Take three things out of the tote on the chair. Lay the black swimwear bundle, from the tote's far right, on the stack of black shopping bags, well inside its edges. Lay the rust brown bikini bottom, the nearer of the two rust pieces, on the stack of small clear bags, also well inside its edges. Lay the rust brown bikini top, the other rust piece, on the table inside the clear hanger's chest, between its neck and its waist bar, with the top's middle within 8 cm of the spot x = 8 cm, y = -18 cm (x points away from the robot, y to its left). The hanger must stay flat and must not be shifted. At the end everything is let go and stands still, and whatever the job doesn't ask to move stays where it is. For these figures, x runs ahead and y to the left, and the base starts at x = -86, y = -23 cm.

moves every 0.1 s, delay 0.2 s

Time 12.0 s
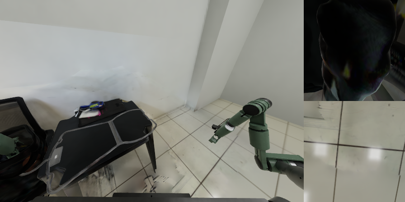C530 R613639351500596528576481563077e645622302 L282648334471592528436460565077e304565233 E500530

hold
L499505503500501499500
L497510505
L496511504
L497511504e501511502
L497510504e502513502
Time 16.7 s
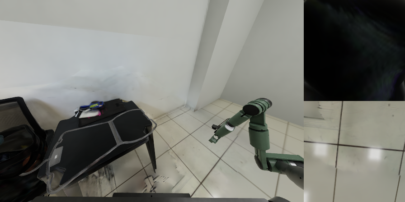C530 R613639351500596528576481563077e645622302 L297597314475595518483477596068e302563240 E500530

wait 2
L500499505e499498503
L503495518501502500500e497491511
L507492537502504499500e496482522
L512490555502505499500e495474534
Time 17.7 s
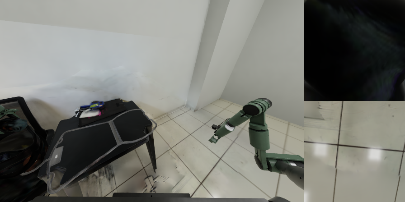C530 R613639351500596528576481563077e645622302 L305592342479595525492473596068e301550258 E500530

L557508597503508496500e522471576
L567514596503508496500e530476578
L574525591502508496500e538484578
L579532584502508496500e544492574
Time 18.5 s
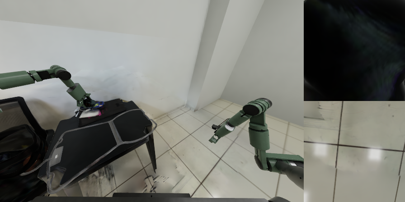C530 R613639351500596528576482563077e645622302 L362606418498593537510464593068e328533318 E500530

L557530531501504497500e539511531
L543523520501503498500e528510521
L525514511e516506511
L509506504e505502504
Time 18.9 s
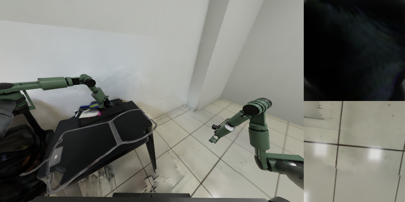C530 R613639351500596528576482563077e645622302 L390620435506592539514461591068e345537334 E500530

hold
hold
hold
hold
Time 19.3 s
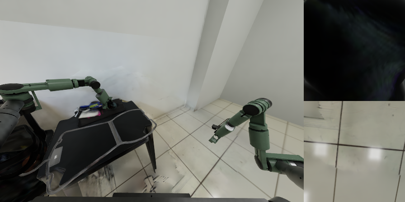C530 R613639351500596528576482563077e645622302 L394624436506592539515461591068e349539337 E500530

L500505500500501499500
L500511500
L500513500
L500513500
L500509500
L500505500
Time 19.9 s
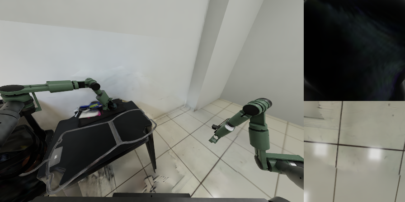C530 R613639351500596528576482563077e645622302 L394627436507592539515460591068e349540337 E500530

L500502500501500500514
L500501500501500500508
L500500500500500500506
hold
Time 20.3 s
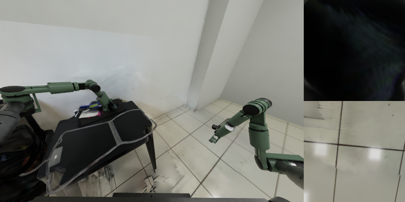C530 R613639351500596528576482563077e645622302 L394629436507592539515460590070e348541337 E500530

hold
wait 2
L499495498
L499491496
L499489495
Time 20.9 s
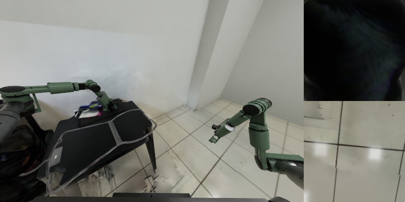C530 R613639351500596528576482563077e645622302 L394629436507592540515460590073e348541337 E500530

L499488495
L499488495
L500488495
L500488496
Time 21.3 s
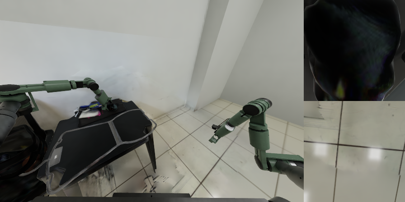C530 R613639351500596528576482563077e645622302 L393624434507592540515460590073e346539335 E500530

L499489496
L499489495
L499488495
L500493497
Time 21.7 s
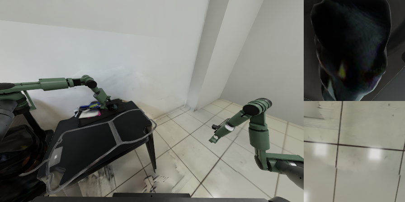C530 R613639351500596528576482563077e645622302 L393620432507592540515460590073e345537334 E500530

hold
hold
hold
hold
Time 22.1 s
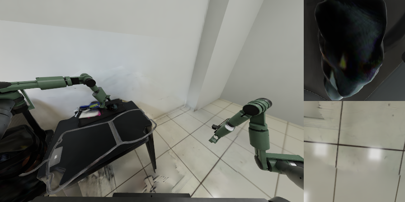C530 R613639351500596528576482563077e645622302 L393617431507591540515460590073e343536333 E500530

L495499499e497500498
L483494494e489499492
L466489486499499501500e479497483
L451484478498498502500e471496475
L439480469498498502500e464496466
L430477460498498502500e458497456
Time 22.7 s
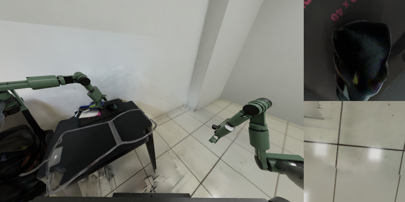C530 R613639351500596528576482563077e645622302 L382614427505592539515461591073e337535327 E500530

L424476450497498502500e456500448
L423478439497498501500e456503439
L424481429497498501500e459507431
L427484421497498501500e464512426
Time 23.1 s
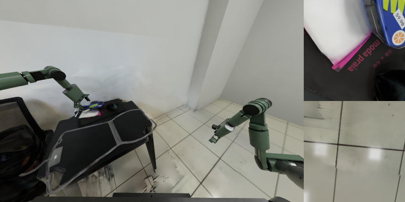C530 R613639351500596528576481563077e645622302 L351604408501594535514465593073e319535308 E500530

L434488415497498500500e470517423
L442493410497499500500e477522421
L451499407496499500500e485525422
L460503408496499499500e493528425
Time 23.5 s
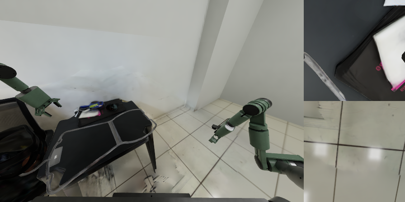C530 R613639351500596528576481563077e645622302 L321598373499595530514470595073e305540276 E500530

L470507412497500499500e500530428
L479510417497500499500e506530434
L487512425497500498500e510529443
L493512437e512526452
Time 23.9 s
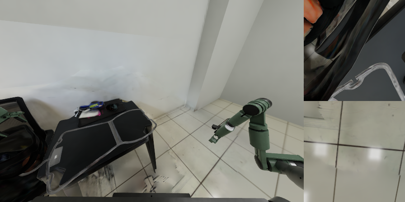C530 R613639351500596528576481563077e645622302 L305600334500597524514476596073e301552245 E500530

L497511449499500499500e512522462
L499509463498500499500e510516475
L500505480e506508487
L500502493e502503495
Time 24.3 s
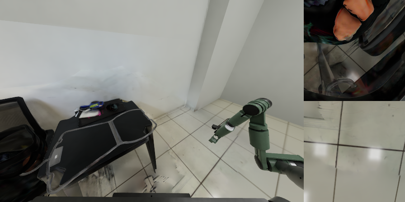C530 R613639351500596528576481563077e645622302 L301605308502598521513479597073e305562226 E500530

hold
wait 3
L501504503500501499500e500500501
L503517509499503498500e499500502
L506534515498505496500e499500503
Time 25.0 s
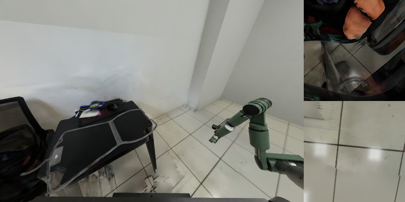C530 R613639351500596528576481563077e645622302 L302606305503598520514479597073e307563223 E500530

L509548519498507494500e499500504
L511558518498508493500e498501505
L513564514498508493500e498502505
L514564508499507494500e498503505
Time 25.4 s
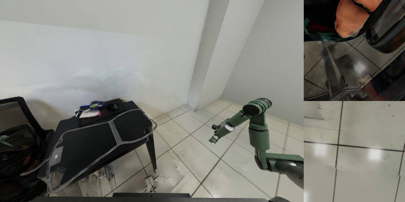C530 R613639351500596528576481563077e645622302 L306622312512598517522480596073e306563225 E500530

L513558503499505495500e499504504
L511546499499504496500e498503505
L507527499499502497500e499502503
L502510499e499501502
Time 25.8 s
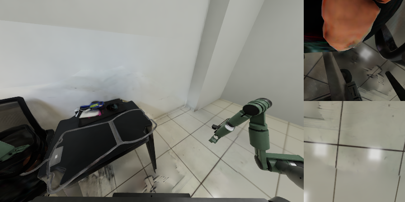C530 R613639351500596528576481563077e645622302 L312648315522597514530480593073e305564227 E500530

hold
hold
hold
hold
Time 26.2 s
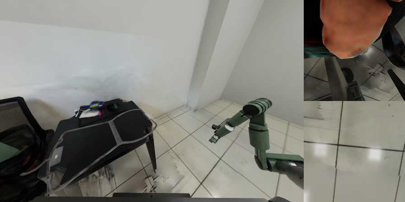C530 R613639351500596528576481563077e645622302 L312652314524596513530480593073e305565228 E500530

L501506501
L502511501
L502512501
L503512502
L503511502
L503511502
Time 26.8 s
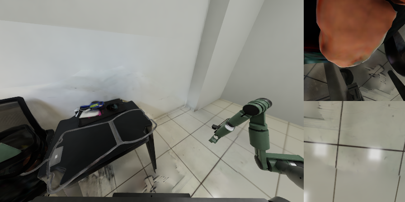C530 R613639351500596528576481563077e645622302 L313657315524596513530480593073e305566228 E500530

L502511502
L502510501
L502507500
L501504501
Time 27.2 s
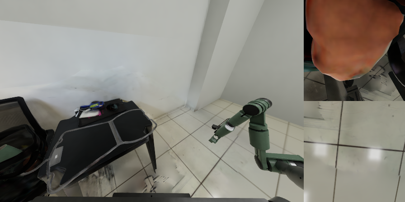C530 R613639351500596528576481563077e645622302 L314661316524596513531480593073e305567229 E500530

L501503501
L501502500500501501495
L500501500500500501495
L500500500500500500495
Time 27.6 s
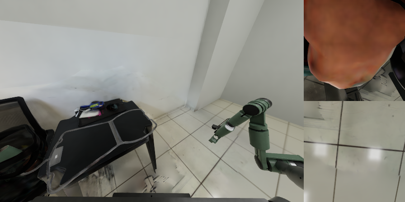C530 R613639351500596528576481563077e645622302 L315663316524596513531480593073e305567230 E500530

L500500500500500500490
L500500500500500500490
L500500500500500500490
L500501499500500500490
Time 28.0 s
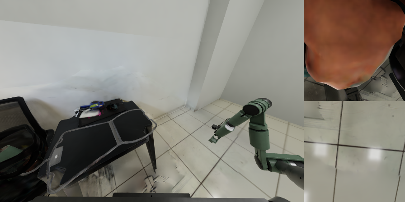C530 R613639351500596528576481563077e645622302 L315663316523596513531480593064e305567230 E500530

L500501500500500500495
L499500500500500500495
L499494500500500500495
L499489500500500500505
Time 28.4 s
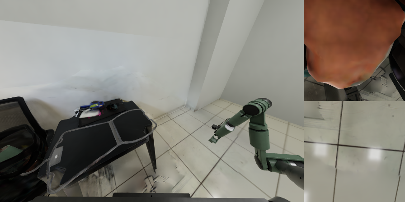C530 R613639351500596528576481563077e645622302 L315663316523596513531480593062e305567230 E500530

L498488500
L498488499
L498488499
L498488500
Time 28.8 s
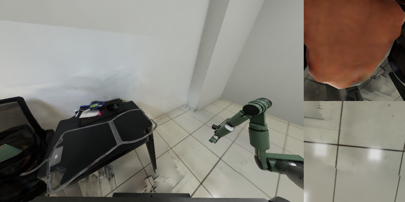C530 R613639351500596528576481563077e645622302 L314659316523596513531480593062e305567229 E500530

L499494500
hold
hold
hold
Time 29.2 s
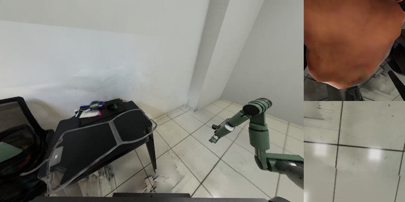C530 R613639351500596528576481563077e645622302 L314655316523596513531480593062e305565229 E500530

L499495500e500499500
L495483499499499500500e499496502
L491469498497499501500e498493504
L491455496496499502500e497490507
L493444494496499501500e497488507
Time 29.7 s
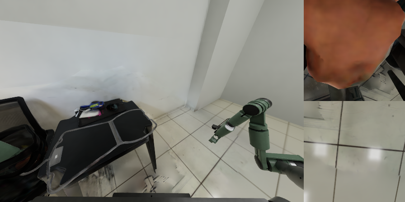C530 R613639351500596528576481563077e645622302 L312650315523597512530482593062e305564229 E500530

L495438490496500501500e497487509
L499435486496501501500e497488509
L503435482496503501500e497489511
L506440480497504500500e497490511
